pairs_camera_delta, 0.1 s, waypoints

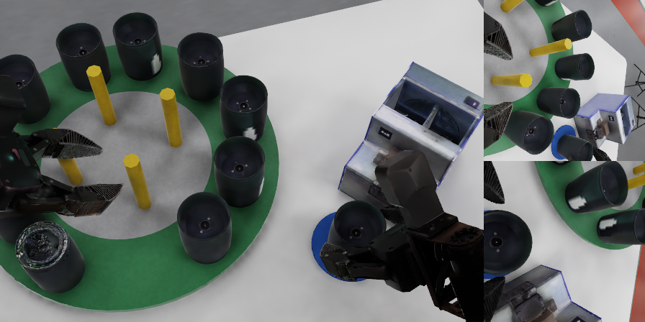R 149 92 837, -33 -9 94, 85 -45 26, 87. L -169 12 776, 65 -2 76, 52 74 -43, 56. Camera 838, 0 -50 -87

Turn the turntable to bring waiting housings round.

R: position x=+0 y=+0 z=+0 rotation rx=-0.4 ry=-0.3 rz=+0.0 grip=+1 | L: position x=+3 y=+0 z=+6 rotation rx=+0.0 ry=-0.1 rz=+0.0 grip=-1
